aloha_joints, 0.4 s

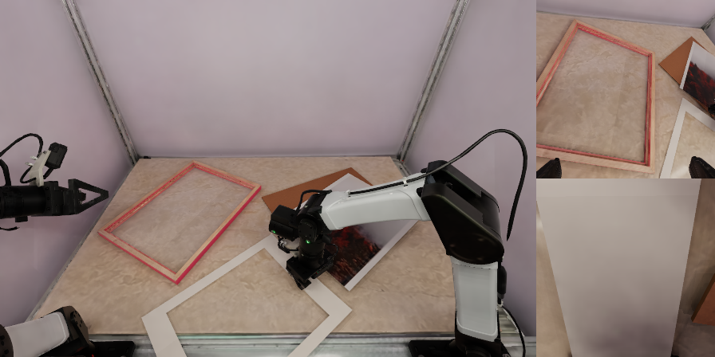R joints 59 114 76 -54 -1 20, 179 -98 13, -4 -2 -100, 62 -78 -1, 49. L joints 34 56 60 -64 53 29, 243 400 258, 68 -50 -53, -34 -86 38, 90. Camera -174 3 649, 77 0 -64, 0 -100 -1
[0.588, 0.986, 1.043, -1.121, 0.919, 0.503, 0.99, 1.027, 1.993, 1.333, -0.942, -0.019, 0.357, 0.54]

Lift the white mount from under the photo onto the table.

[0.588, 0.986, 1.043, -1.121, 0.919, 0.503, 1.00, 1.034, 1.982, 1.332, -0.933, -0.017, 0.363, 0.68]
